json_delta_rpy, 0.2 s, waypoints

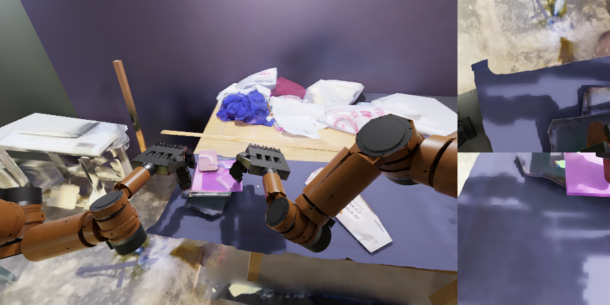R 643 -58 79, 3 42 -91, -76 59 25, 61, tips -95 -72 150, -110 -133 153, -89 -154 147, -37 -90 43, -19 -109 35. L 635 164 72, -9 -23 -97, 92 36 -17, 101, tips -89 63 157, -138 166 149, -117 189 141, -37 90 43, -18 109 35. Base. Camera 92 0 601, 80 0 -60, -1 -100 0

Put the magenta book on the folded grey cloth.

{"right": {"position": {"x": 0.4, "y": -0.1, "z": -1.6}, "grip": 0.40, "thumb": {"thumb_x": -0.1, "thumb_y": -0.4, "thumb_z": -0.3}, "middle": {"middle_x": -0.3, "middle_y": -0.1, "middle_z": -0.6}, "ring": {"ring_x": -0.2, "ring_y": -0.2, "ring_z": -0.1}, "little": {"little_x": -0.3, "little_y": -0.2, "little_z": -0.3}}, "left": {"position": {"x": 0.5, "y": 0.0, "z": -1.3}, "grip": 0.66, "thumb": {"thumb_x": -0.7, "thumb_y": 0.3, "thumb_z": -0.1}, "middle": {"middle_x": -0.1, "middle_y": -0.2, "middle_z": -0.8}, "ring": {"ring_x": -0.2, "ring_y": 0.2, "ring_z": -0.1}, "little": {"little_x": 0.1, "little_y": 0.0, "little_z": 0.3}}}
